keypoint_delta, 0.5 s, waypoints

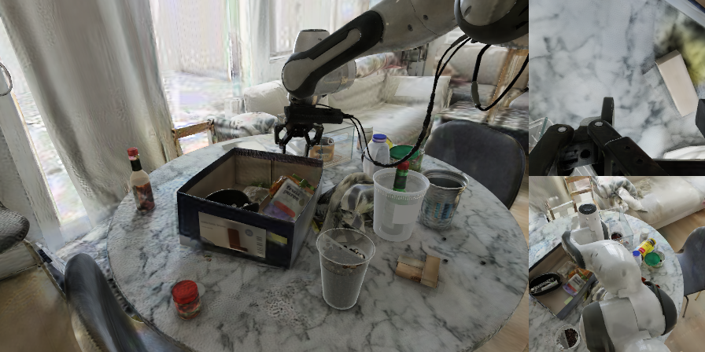R 77 401 906, -11 99 9, -99 -10 -12, 65. Camera 491, -2 46 89, 100 3 0

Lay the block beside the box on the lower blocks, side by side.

R465536515484503495496497484
